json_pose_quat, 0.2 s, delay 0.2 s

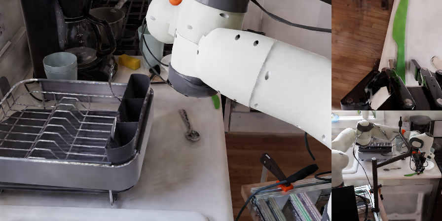R 661 63 13, -17 0 -98, 2 100 0, 36. Camera -437 420 669, 82 -17 -55, -20 -98 0
{"arm": {"position": [0.661, 0.063, 0.013], "rotation": [0.087, -0.011, -0.996, -0.001], "gripper": 0.036}}

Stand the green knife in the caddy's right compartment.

{"arm": {"position": [0.656, 0.061, 0.005], "rotation": [0.087, -0.006, -0.996, 0.002], "gripper": 0.000}}
